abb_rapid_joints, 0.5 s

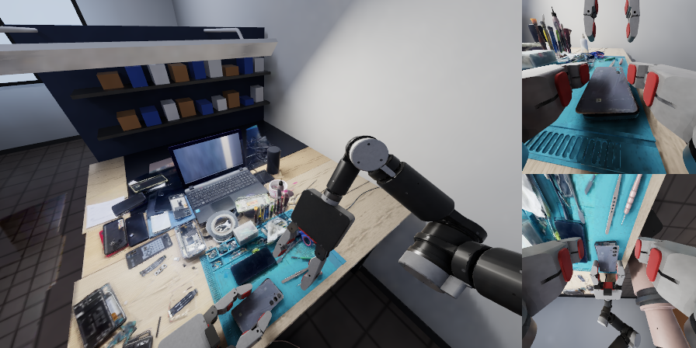R joints -35 99 -136 74 62 -107 -63, 334 -100 98, -26 34 -91, -81 -59 1, 105. L joints -34 -104 111 -119 -74 42 112, 260 7 39, 60 -78 -16, -80 -61 -2, 70. Torso joints 15. Base. Camera 77 1 691, 78 -1 -62, -2 -100 0
T_ROB_R: MoveAbsJ [-34.8,99.5,-136.4,74.0,61.6,-107.2,-62.5], vmax, fine, tool0;
T_ROB_R: g_MoveTo 104.7;
T_ROB_L: MoveAbsJ [-34.1,-104.1,110.9,-119.1,-74.0,41.6,111.6], vmax, fine, tool0;
T_ROB_L: g_MoveTo 70.5;
Set_torso [14.7];
Set_base [0.0,0.0,0.0];

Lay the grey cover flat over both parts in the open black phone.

T_ROB_R: g_MoveTo 105.9;
T_ROB_L: MoveAbsJ [-35.4,-104.2,110.5,-117.3,-75.3,41.6,112.6], vmax, fine, tool0;
T_ROB_L: g_MoveTo 85.7;
